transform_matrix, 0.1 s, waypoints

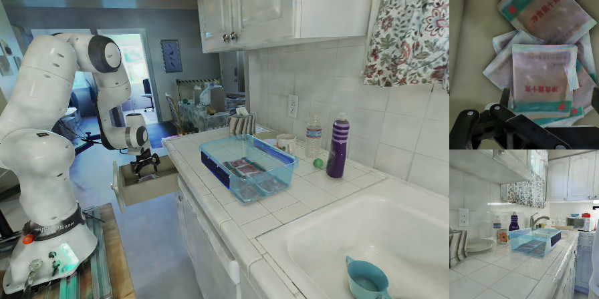R 331 431 -113, 1 13 -99, 99 13 3, 88. Camera 156 -695 438, 47 79 -38, 84 -53 -7
matrix: -0.136 0.991 0.012 0.331 0.983 0.133 0.125 0.431 0.123 0.029 -0.992 -0.113; gripper: 0.088

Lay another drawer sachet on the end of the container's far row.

matrix: -0.136 0.991 0.011 0.328 0.983 0.133 0.127 0.428 0.125 0.028 -0.992 -0.113
